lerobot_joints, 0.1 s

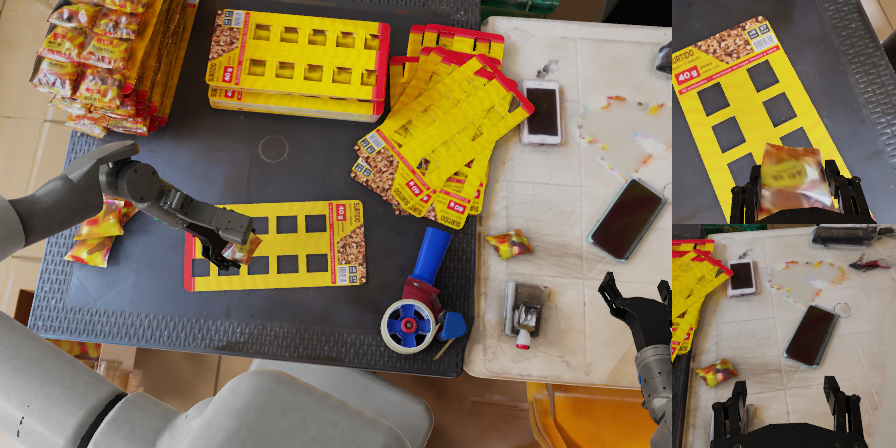R joints -6 17 22 -116 -10 54 48, 466 -327 218, 79 21 -58, 27 -96 2, 72. L joints -32 84 71 -104 -29 1 -45, 283 265 74, 5 -57 -82, -100 -10 0, 60. Camera 127 7 1142, 24 11 -96, 43 -90 0
{"right_j1.pos": -6.1, "right_j2.pos": 16.7, "right_j3.pos": 22.1, "right_j4.pos": -116.0, "right_j5.pos": -10.2, "right_j6.pos": 53.8, "right_j7.pos": 48.4, "right_grip.pos": 100, "left_j1.pos": -32.4, "left_j2.pos": 84.2, "left_j3.pos": 71.1, "left_j4.pos": -104.2, "left_j5.pos": -29.0, "left_j6.pos": 1.4, "left_j7.pos": -45.0, "left_grip.pos": 83}

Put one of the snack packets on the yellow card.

{"right_j1.pos": -6.1, "right_j2.pos": 16.7, "right_j3.pos": 22.1, "right_j4.pos": -116.0, "right_j5.pos": -10.2, "right_j6.pos": 53.8, "right_j7.pos": 48.4, "right_grip.pos": 100, "left_j1.pos": -33.5, "left_j2.pos": 80.5, "left_j3.pos": 70.1, "left_j4.pos": -105.5, "left_j5.pos": -31.9, "left_j6.pos": 9.8, "left_j7.pos": -41.0, "left_grip.pos": 77}
